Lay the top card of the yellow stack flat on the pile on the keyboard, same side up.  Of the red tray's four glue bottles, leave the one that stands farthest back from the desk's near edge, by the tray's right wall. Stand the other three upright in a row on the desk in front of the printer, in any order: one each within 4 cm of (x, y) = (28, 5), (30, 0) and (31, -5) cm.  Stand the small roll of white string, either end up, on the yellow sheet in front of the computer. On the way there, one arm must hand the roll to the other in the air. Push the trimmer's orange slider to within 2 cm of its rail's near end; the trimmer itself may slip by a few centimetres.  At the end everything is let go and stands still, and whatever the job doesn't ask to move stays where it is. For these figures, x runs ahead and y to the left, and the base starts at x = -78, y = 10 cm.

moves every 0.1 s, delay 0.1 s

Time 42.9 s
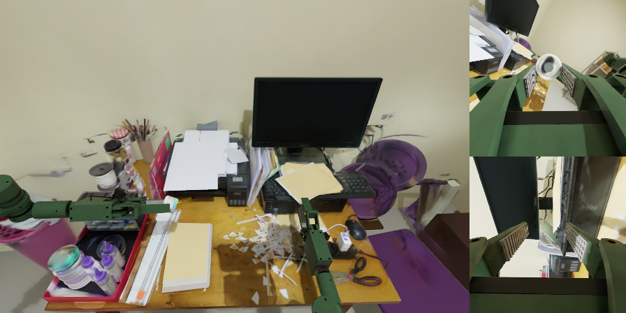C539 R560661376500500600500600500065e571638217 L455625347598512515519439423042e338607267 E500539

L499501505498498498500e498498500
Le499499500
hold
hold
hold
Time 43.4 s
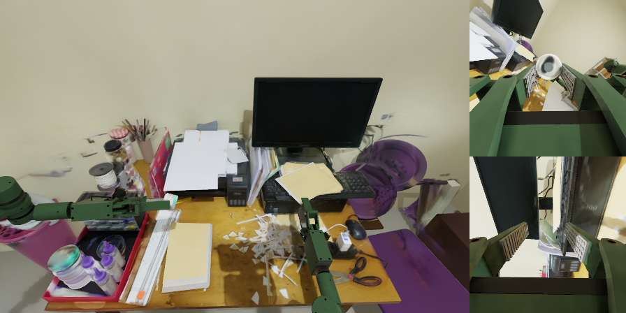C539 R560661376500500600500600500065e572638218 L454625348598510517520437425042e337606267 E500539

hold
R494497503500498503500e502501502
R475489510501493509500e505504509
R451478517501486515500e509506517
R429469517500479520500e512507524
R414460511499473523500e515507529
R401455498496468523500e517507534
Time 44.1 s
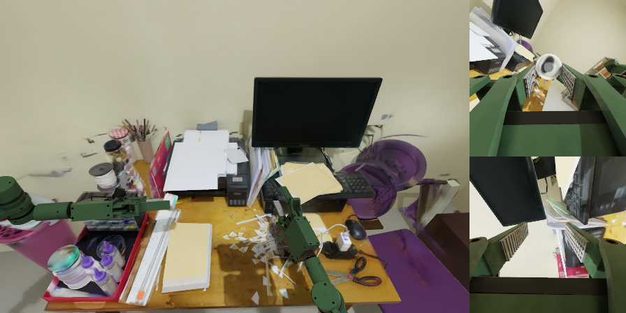C539 R528648382467496594468594493065e577640227 L454625348598510517520437425042e337606267 E500539

R398455481493466521500e517504536
R403457465491465519500e517502536
R412466452489466513500e517500535
R428475445488469509500e516498532
R445484445489473505500e513497527
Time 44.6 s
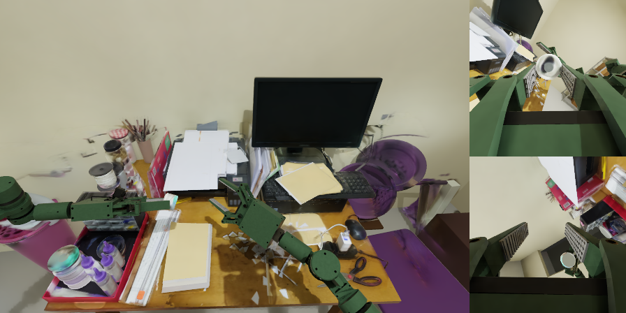C539 R477628360417493556459575448065e585642245 L454625348598510517520437425042e337606267 E500539

R464491456491480502500e510497520
R482496475495489501500e506498511
R495499492499497500500e502500503
hold
hold
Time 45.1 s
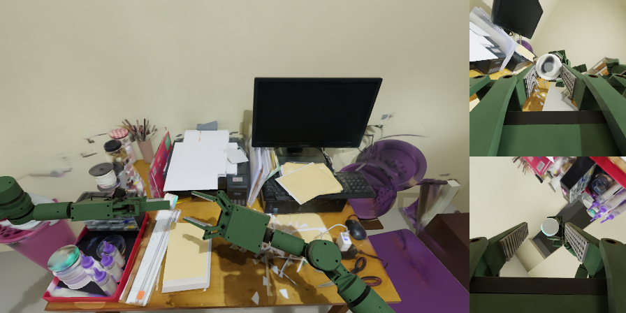C539 R467626348408496539469569435065e588641252 L454625348598510517520437425042e337606267 E500539

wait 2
R495499502 L504500501
R490498504 L509501502
R489498505 L511501502
R490498505 L510501501
R490498504 L510501501
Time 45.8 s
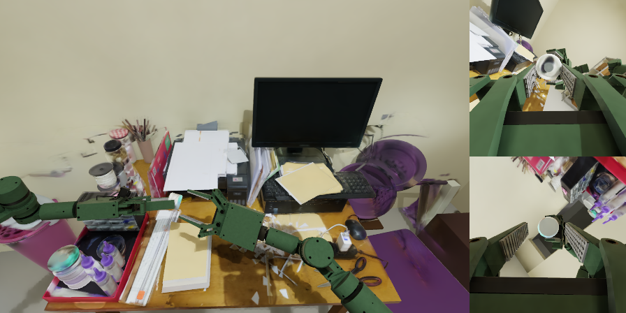C539 R462625350408496539469569435065e586640254 L458625349598510517520437425042e339607269 E500539

R490498504 L510501502
R493498503 L506500501
R498499501500500500495
R500500500500500500495
R500500500500500500495
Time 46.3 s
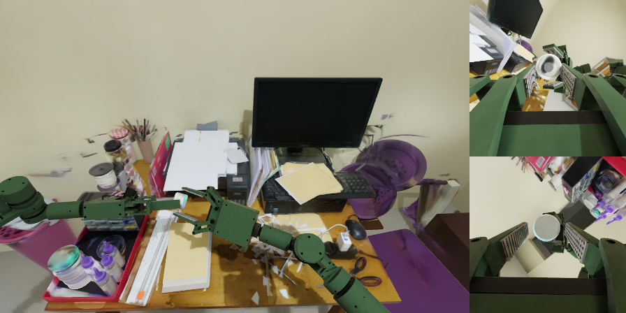C539 R460625351408496539469569435060e584639256 L461626350598510517520437425042e340608270 E500539

R500500500500500500491
R500500500500500500495
R500500500500500500491
R500500500500500500491
R500500500500500500495
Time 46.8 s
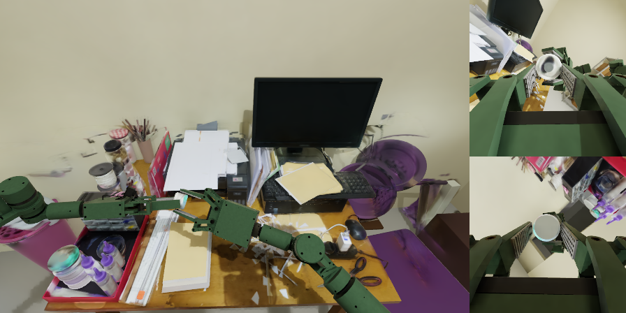C539 R460625351408496539469569435046e584639256 L461626350598510517520437425042e340608270 E500539

R500500500500500500491
R500500500500500500491
R500500500500500500495
R500500500500500500491
R500500500500500500495
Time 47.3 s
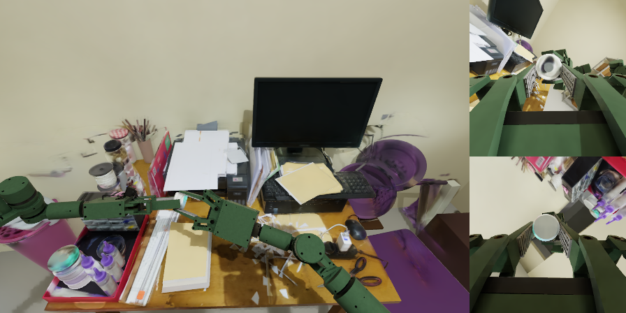C539 R460625351408496539469569434042e584639256 L461625350598510517520437425042e340608270 E500539

R500500500500500500495
R500500500500500500495 L500500500500500500520
R500500500500500500505 L500500500500500500520
L500500500500500500516
L500500500500500500505
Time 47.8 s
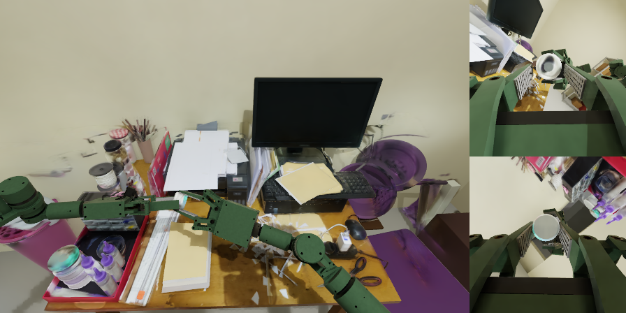C539 R460625351408496539469569435042e584639256 L461625350598510517520437425059e340608270 E500539

hold
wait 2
L497497500
L495495499
L496497499
R503496499 L495496499
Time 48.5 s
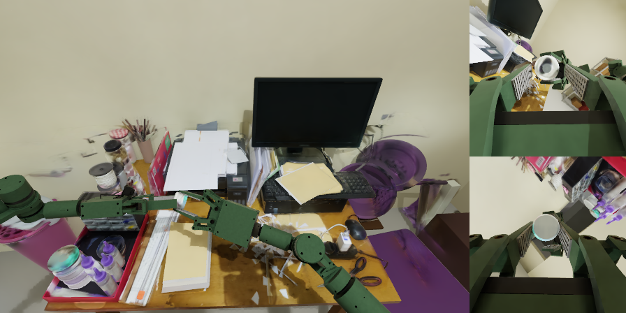C539 R460625351408496539469569435042e584639256 L460624350598510517520437425059e339607269 E500539

R507492497 L494494499
R508492497 L494494499
R508492497 L493494499
R508492497 L493493499500500500495
R507491497 L493493499500500500495
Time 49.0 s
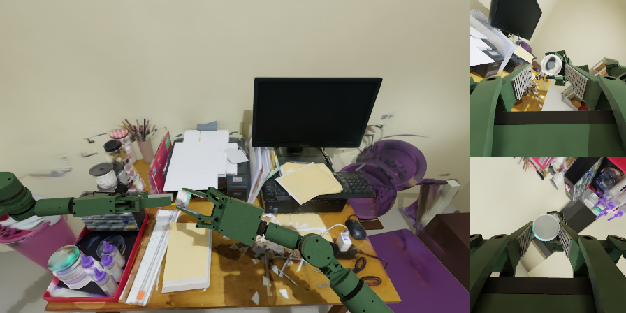C539 R464620349408496539469569434042e585639254 L456620349598510517519437425059e337605268 E500539

R504495498 L496497500500500501495
L499500500500500501492
L500500500500500500493
L500500500500500500495
hold
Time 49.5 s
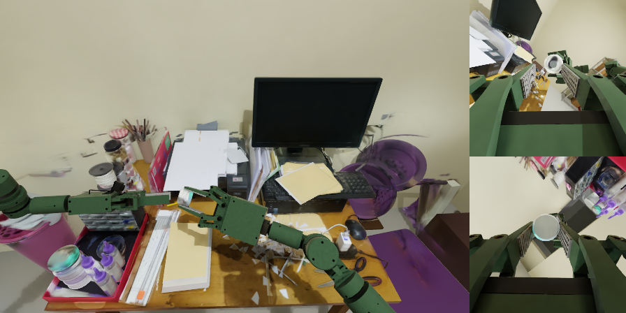C539 R465619349408496539469569435042e586640254 L455619349598511517520437425047e336603268 E500539

hold
R499506497503498496500e505499505
R498523490510493485500e516497518
R504548486519488472500e530492532
R524574491526485460500e542485543
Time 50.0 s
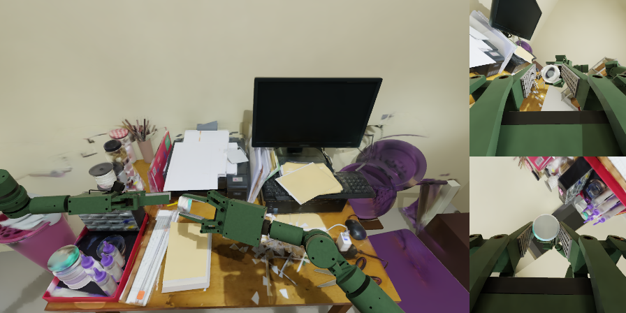C539 R464627345406508532487580441042e592638259 L455619349598511517520437425047e336603268 E500539

R556595506529484451500e551476549
R595601529529485445500e555466550
R635592551526488441500e556458546
R663566564522493442500e554453537
R596527539512498469500e530473518
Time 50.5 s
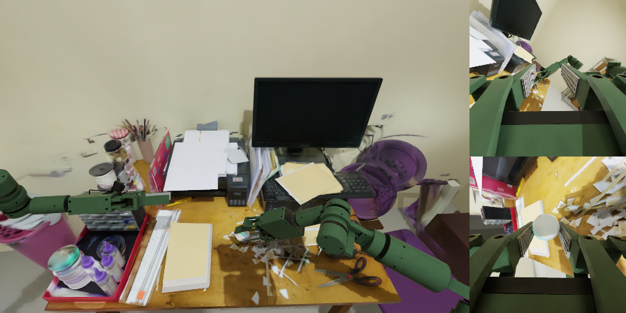C539 R515677358446578530580559491042e618622283 L455619349598511517520437425047e336603268 E500539

R596510536509499473500e526475512
R643507545510500460500e535464514
R629492539508503467500e530467510
R575489521504502481500e518481504
R526495507501501493500e506493502
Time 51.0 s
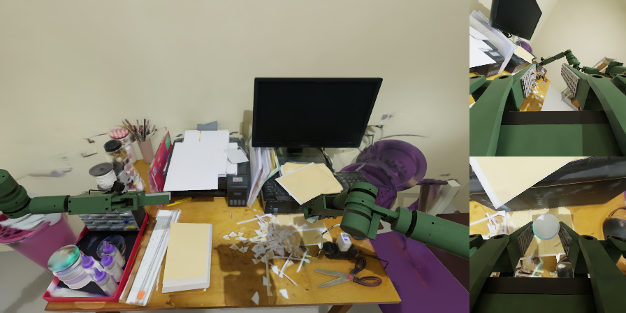C539 R580680379501589545600501496042e635606290 L455619349598511517520437425047e336603268 E500539

R503499501
hold
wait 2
L501503500500499500500e501503498
L504510501501498500500e503507497
L509520502501497500500e506512495
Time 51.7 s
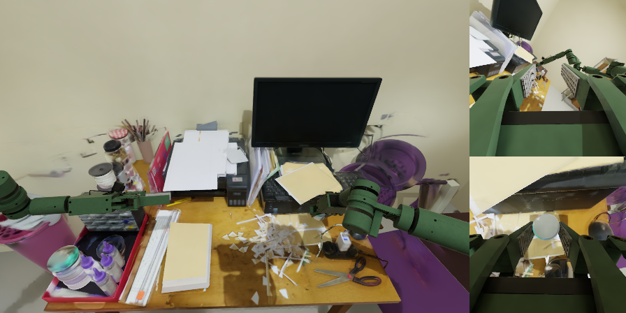C539 R581680379502589545600500496042e636604291 L456621349598511519521438425047e337606267 E500539

L513529503501495501500e508518493
L515536502502494502500e510522489
L517541499503493502500e513526485
L519544498503491501500e515529480
L520546496503489501500e518531475
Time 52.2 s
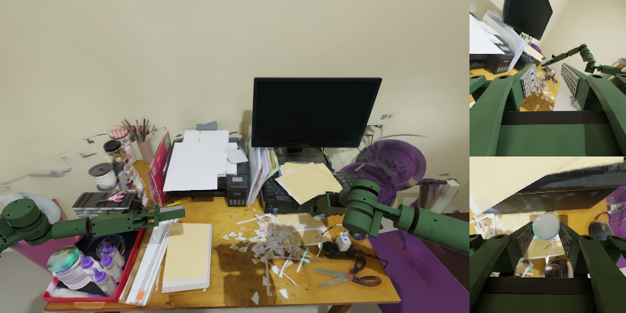C539 R581680379502589545600500496042e636604291 L463639351594512531532442425047e342616261 E500539

L519545494504487502500e520532469
L517542492505486503500e523531465
L513538491505485503500e525529460
L508532489505484503500e527526455
L501526488505482504500e528522451
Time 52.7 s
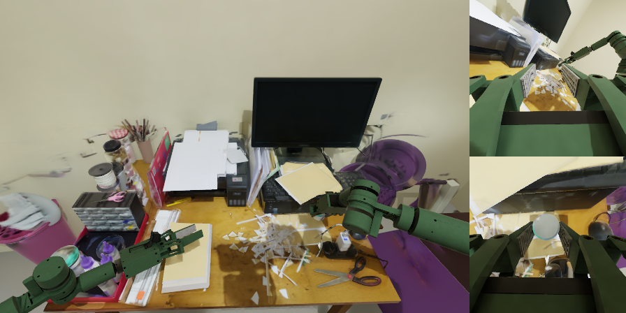C539 R581680379502589545600500496042e636604291 L471663348579513560558453434047e355632239 E500539

L493521488505479504500e529517447
L485516486504478505500e532512445
L475512485503477506500e534507441
L463509484502475506500e533500442
L457505480501476508500e531494445
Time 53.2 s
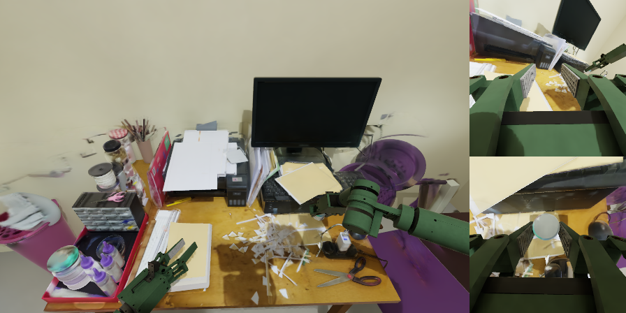C539 R581680379502589545600500496042e636604291 L459670342543513589587466463047e372638211 E500539

L449504476499475509500e530489448
L444501473499475509500e529485452
L442499470498476510500e527483457
L443498467497478510500e526481461
L446497466496480510500e523480466
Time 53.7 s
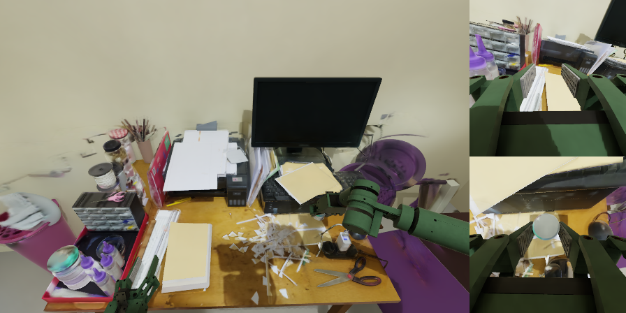C539 R581680379502589545600500496042e636604291 L427669328494518598598484508047e387631186 E500539

L450496466496481509500e521481472
L457495468497484508500e518483477
L466495473497488507500e513485482
L476496480497492504500e509489488
L487498489498495502500e505494493
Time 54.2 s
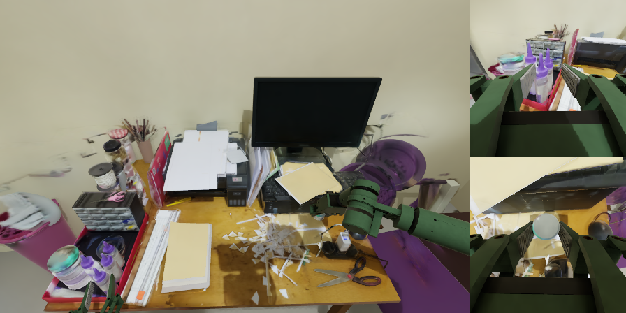C539 R581680379502589545600500496042e636604291 L406666314466520592594498535047e395623175 E500539

L496500496e503499498
hold
hold
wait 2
R500505502 L499503504
R500510504 L497505509
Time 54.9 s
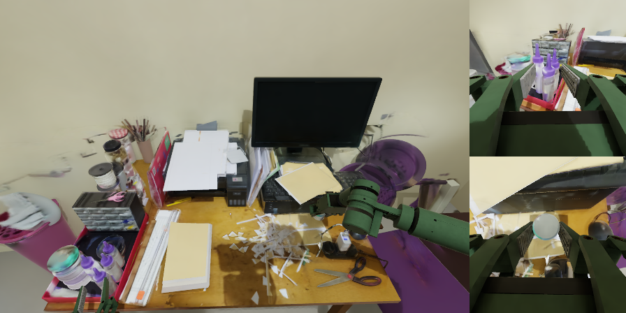C539 R581681380502589545600500496042e636605291 L403667312463521591593500538047e397622174 E500539

R500512503 L496505510
R500512503e495512494 L496505510
R500512503e494513494 L496505511
R499512502 L496505511
R500511503 L496505510
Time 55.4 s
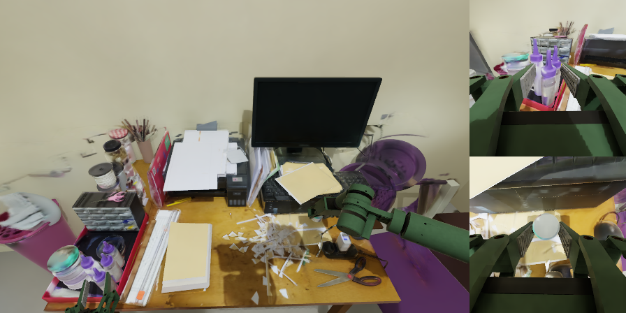C539 R581687382502589545600500496042e633608290 L401670318463521591593500538047e397625178 E500539

R501512503 L496504510
R501512503 L497504510500500501496
R500512503 L497504509
R500511503e495508496 L498502505500500500495
R500509503e495509496 L500500501500500500491
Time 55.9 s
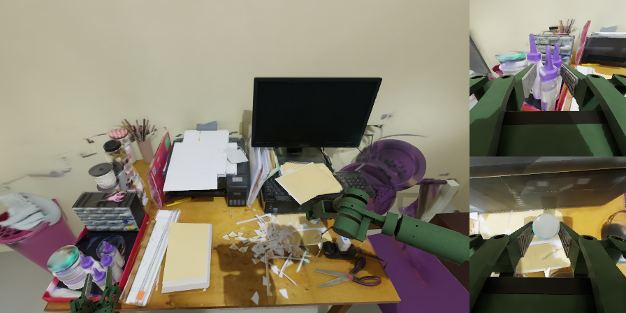C539 R581693384502589545600500496042e631610290 L400672322463521591593500538043e398628181 E500539

R500509501 L500500500500500500491
R500508501 L500500500500500500491
R500508501 L500500500500500500491
R500507500 L500500500500500500495
R500504500500499500518 L500500500500500500491
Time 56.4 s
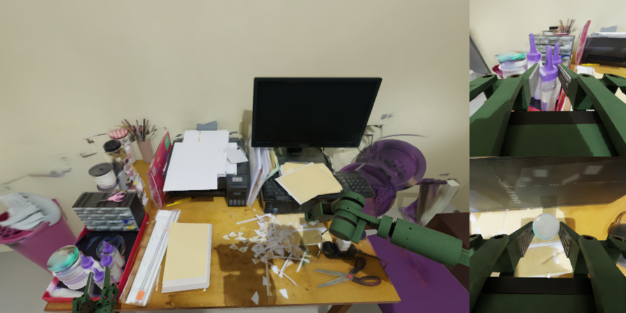C539 R581697384502589545600500496042e629612289 L400672322463521591593500538032e398628181 E500539

R500501500500500500518 L500501500500500500495
R500500500500500500514 L500500500500500500495
L500500500500500500495
L500501500500500500505
hold
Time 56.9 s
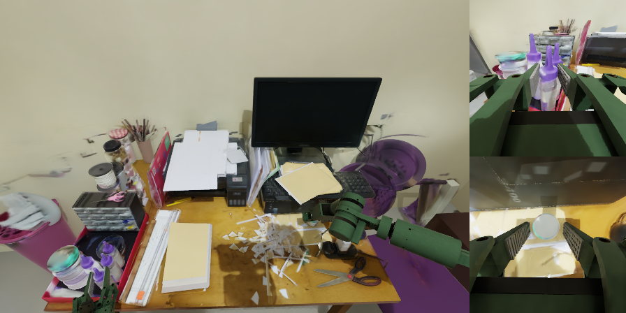C539 R581697385502589545600500496059e629613289 L400672322463521591593500538031e398628181 E500539

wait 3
R500496499 L500496500
R500492499 L500492500
R500490499 L500490500
R500490498 L500489500
R500490497 L500489500
R500490496 L500489500
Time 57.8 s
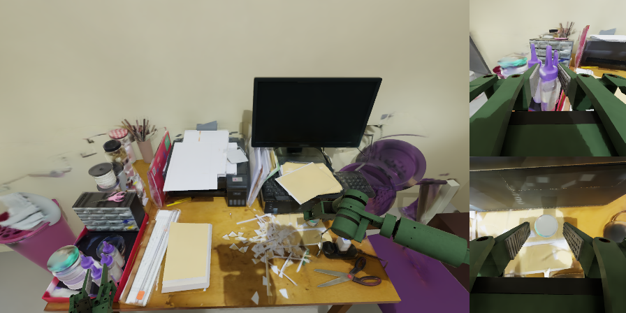C539 R581693383502589545600500497059e630612288 L400666322463521591593500538031e398627179 E500539

R500489495 L501490500
R500489495e502503496 L503490499
R500490495e502504496 L505490499
R499490494 L506491500
R499489495 L507492501
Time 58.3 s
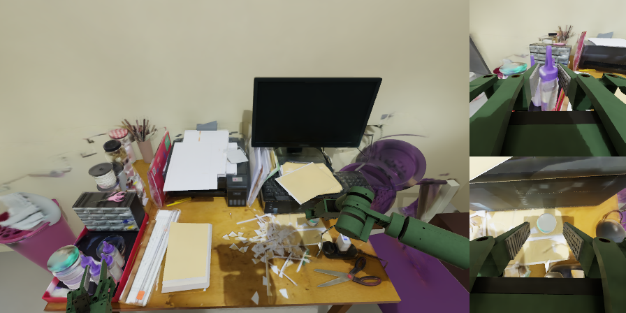C539 R581687380502589545600500497059e632612287 L402661322463521591593500538031e400626178 E500539

R499490495 L507492500
R500490495 L507491500
R500489495 L507491500
R500494498 L504496500
hold
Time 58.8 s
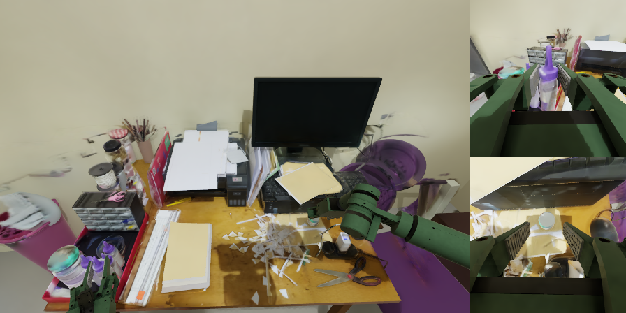C539 R581682377502589545600500497059e634611287 L405656323463521591593500538031e403626178 E500539

hold
hold
L505501503500501500500e499502502
L519505512501504498500e500509510
L537510523501507497500e503516520
L553512532502510496500e506523531
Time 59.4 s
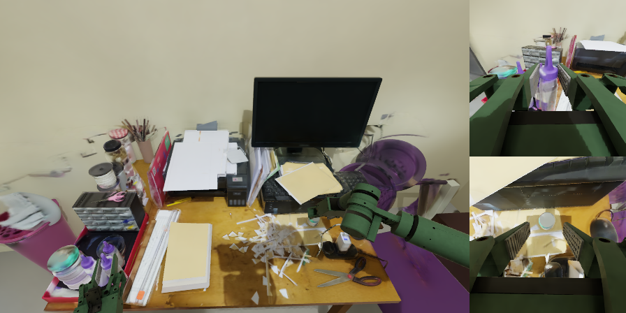C539 R581682378502589545600500497059e634611287 L414659328469522593595498532031e404630184 E500539

L567512541502513495500e507526541
L577511547502514496500e509528551
L584509551502516497500e510527560
L588505553502518497500e510522566
L587501553503517498500e511516572
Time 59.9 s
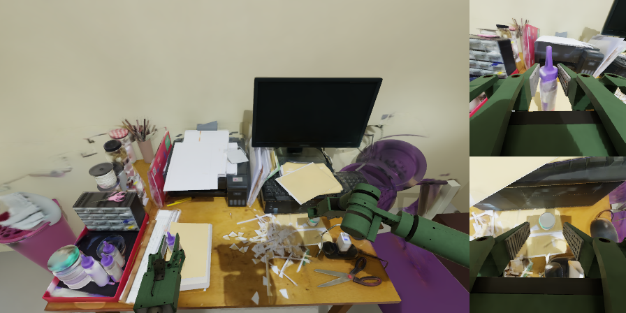C539 R581682378502589545600500497059e634611287 L459666353500521598599489502031e409641212 E500539

L584498553502517500500e512510576
L577495551502516502500e511501576
L567491549502514503500e511494574
L558489547501513504500e510487570
L547487543501511504500e509482564
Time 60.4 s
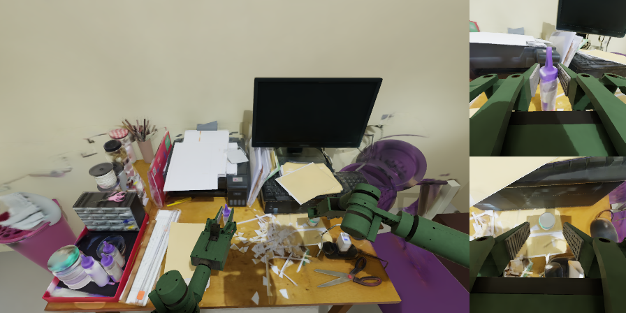C539 R581682378502589545600500497059e634611287 L499665379528520594596493473031e415642250 E500539

L536485539501509504500e508479555
L528486534501507504500e507478546
L519487528501505504500e506480537
L512489521501503503500e504484526
L506493512e503490515
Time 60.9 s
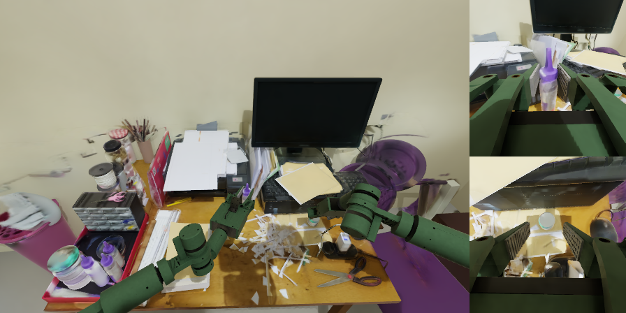C539 R581682378502589545600500497059e634611287 L513660395537521590592499462031e418633273 E500539

L502496504e501497505
hold
hold
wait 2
L501505500
L501510500
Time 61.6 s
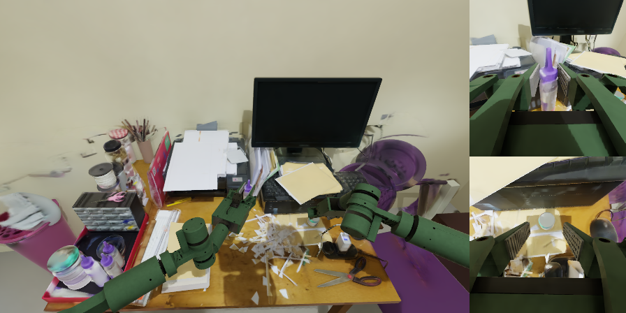C539 R581682378502589545600500497059e634611287 L514659397538521590592500461031e419631276 E500539

L500512500
L500512500
L500512500
L500511500
L500512499
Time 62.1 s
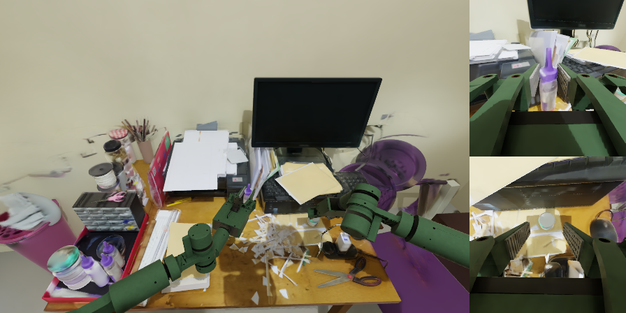C539 R581682378502589545600500497059e634611287 L514665397538521590592500461031e422631275 E500539

L500512499
L499512500
L500511500
L500509500
L500507500
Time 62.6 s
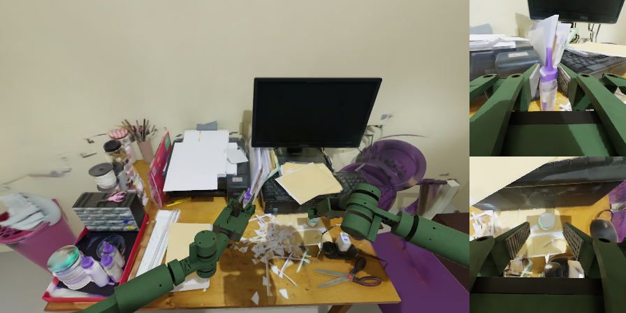C539 R581682378502589545600500497059e634611287 L514671397538521590592500461031e424630274 E500539

L500504500500500500517
L500501500500500500517
L500501500500500500513
hold
hold
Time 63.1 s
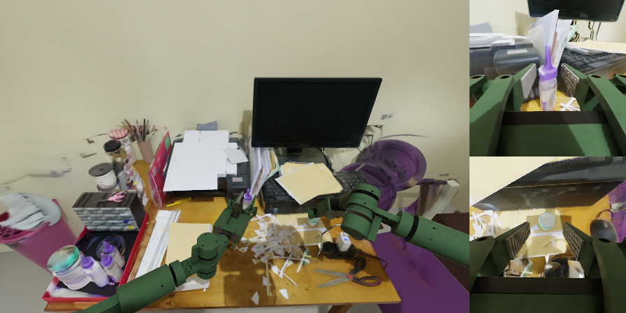C539 R581682378502589545600500497059e634611287 L514672397538521590592501461045e424630274 E500539

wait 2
L498497496
L497493492
L497492492
L497491493
L497490494
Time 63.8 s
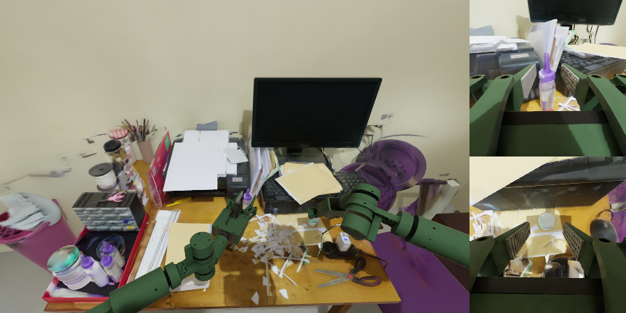C539 R581682378502589545600500497059e634611287 L513669394538521590592500461045e421632272 E500539

L497491495
L498491495
L498490494
L498495496
hold
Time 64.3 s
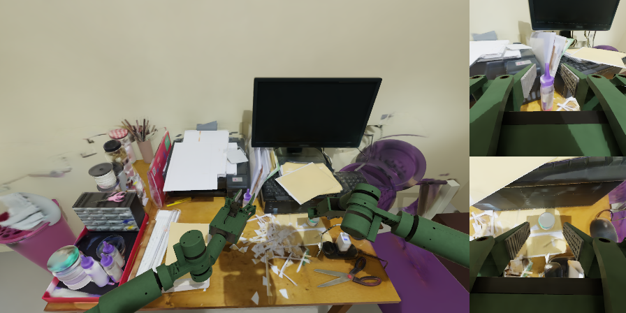C539 R581682378502589545600500497059e634611287 L512663391538521590592500461045e417635271 E500539

hold
hold
L497500499500499500500e500501498
L488500496500495500500e502505490
L475501492500490499500e505509479
L461501488500484499500e507512470
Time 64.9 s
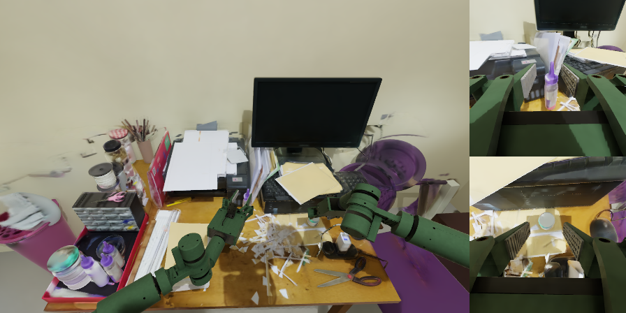C539 R581682378502589545600500497059e634611287 L507663390532520592594500467045e418636267 E500539

L446500482500479499500e509512462
L432499474500476498500e509512455
L417499465500472497500e510510450
L405500455499468498500e512506448
L398500444498466499500e512501448
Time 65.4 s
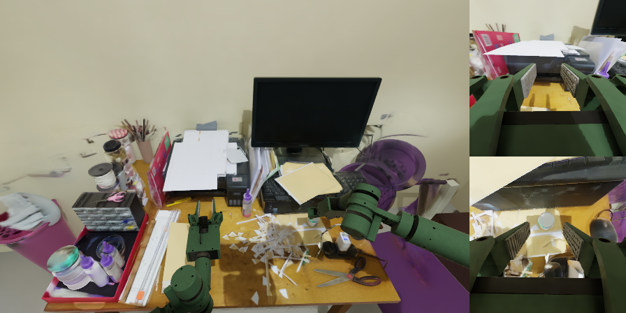C539 R581682378502589545600500497059e634611287 L468661376486519597599497514045e422642244 E500539

L398500434498467499500e511498449
L403499427498468500500e510495452
L415498426499470501500e509493459
L431497431499475501500e507492467
L451497446498482501500e505493475
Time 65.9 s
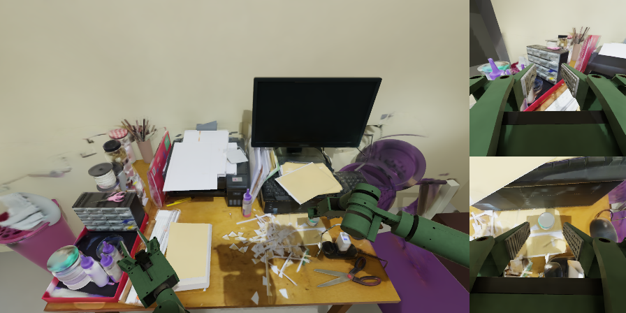C539 R581682378502589545600500497059e634611287 L415659339432521571572499569045e428640220 E500539

L473499467499489501500e504496486
L492500489500496500500e502499496
hold
hold
hold
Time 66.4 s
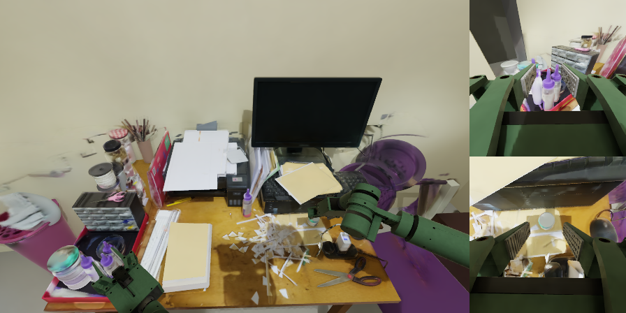C539 R581682378502589545600500497059e634611287 L405659327423521560562500579045e428639214 E500539

hold
L498505501
L496509503
L495509504
L495510504e489506509
L495510504e488507510
L495509505
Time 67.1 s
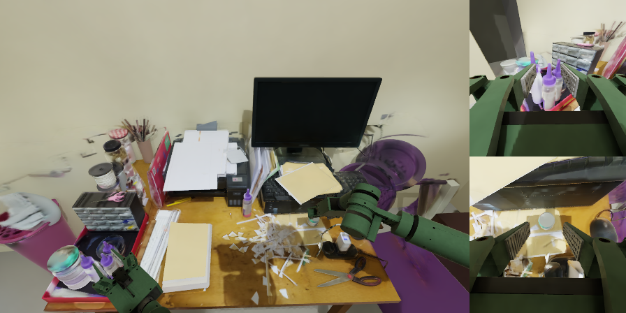C539 R581682378502589545600500497059e634611287 L403664329423521560561500579045e426640216 E500539

L495510504
L495510504
L495510504
L496509504
L496509504500500500496
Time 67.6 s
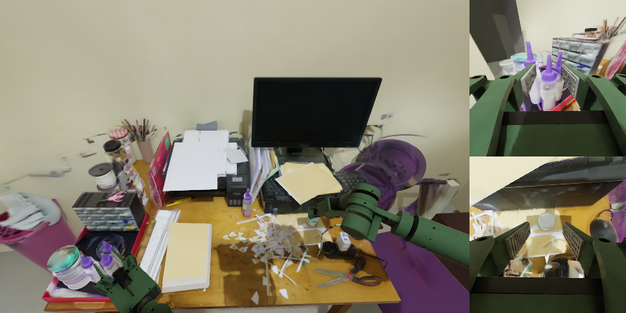C539 R581682378502589545600500497059e634611287 L400670331423521560561500579045e423641219 E500539

L496509504
L497504502500500500495
L499500500500500500491e495502503
L500500500500500500491e496502503
L500500501500500501491
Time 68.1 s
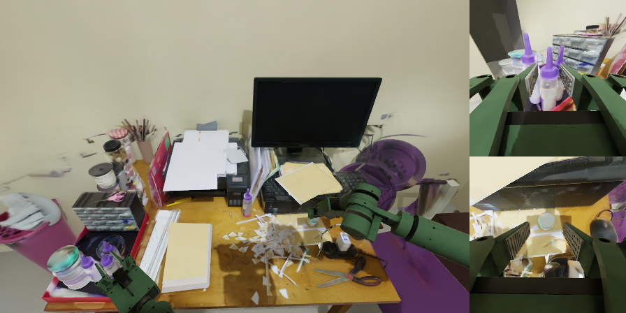C539 R581682378502589545600500497059e634611287 L399672332423521560561500579033e422642221 E500539

L500500500500500501491
L500500500500500500495
L500501500500500500491
L500500500500500500495
L500500500500500500495
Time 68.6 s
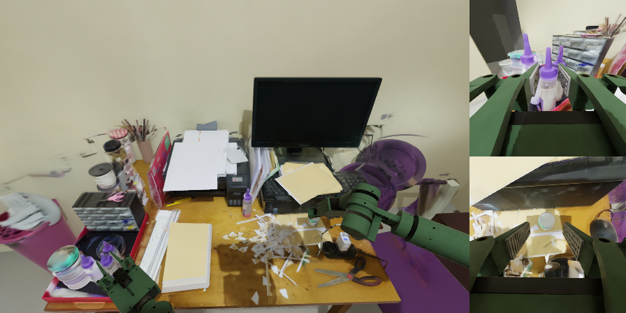C539 R581682378502589545600500497059e634611287 L399672332423521560561500579031e422642221 E500539

L500497500500500500495
L500492500500500500505
L500490500
L500489500
L500489499
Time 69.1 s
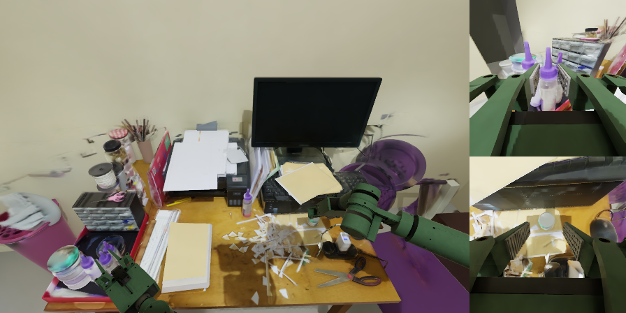C539 R581682378502589545600500497059e634611287 L399668332423521560562500579031e422642220 E500539

L500489499
L501489499
L503490499
L504491498
L505491497
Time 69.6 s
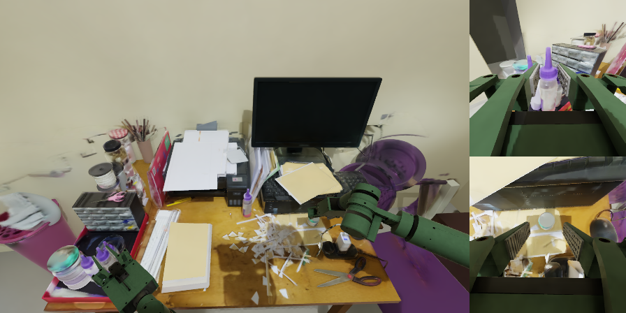C539 R581682378502589545600500497059e634611287 L400662332423521560562500579031e423641219 E500539

L506491496
L506491496
L506492496
L507492495e499501501
L504496497e497502502
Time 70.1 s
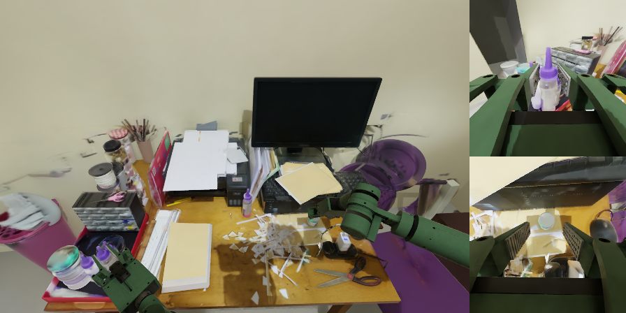C539 R581682378502589545600500497059e634611287 L403657329423521560561500579031e425641218 E500539

hold
hold
hold
L505500507500502500500e499501502
L519500524501508500500e497503509
L537501544502516499500e493505518
